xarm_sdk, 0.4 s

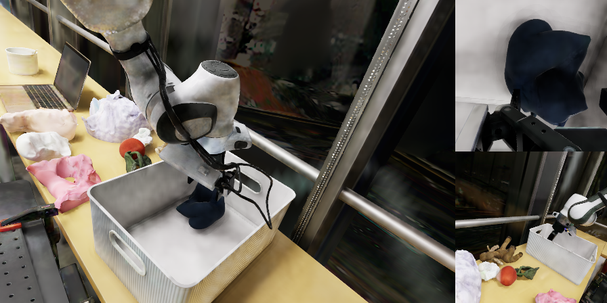R 680 27 93, 20 14 -97, -39 92 5, 85. Camera 299 -412 538, 61 63 -48, 78 -59 22
arm.set_servo_cartesian([680.0, 26.7, 92.8, 176.9, 13.7, -157.9])
arm.set_gripper_position(821)

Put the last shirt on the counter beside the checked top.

arm.set_servo_cartesian([686.8, 26.7, 60.1, 176.9, 14.0, -157.5])
arm.set_gripper_position(824)
